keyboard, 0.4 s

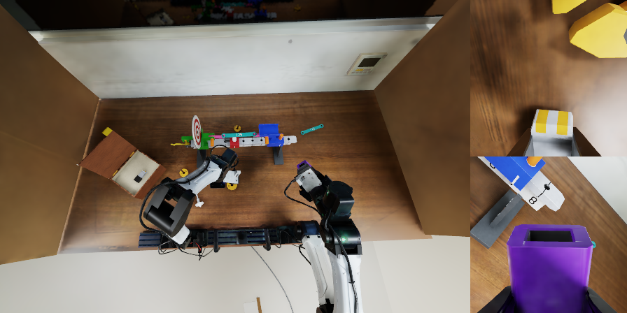R 261 662 182, -3 52 85, 70 -59 39, 38. L -97 885 208, -15 99 5, 5 6 -100, 21. Camera 909, -1 94 35, 100 1 0

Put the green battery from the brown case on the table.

R> x13 L> r1 x12
